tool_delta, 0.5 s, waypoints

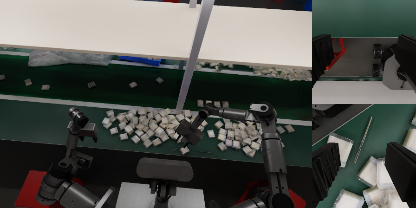R 175 1101 452, -26 96 -12, -78 -14 62, 51. L -388 1078 462, -2 100 -4, 100 1 -10, 72. Camera 1179, 1 83 56, 100 -2 0

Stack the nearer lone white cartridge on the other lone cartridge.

R498463519506492541499 L500500500
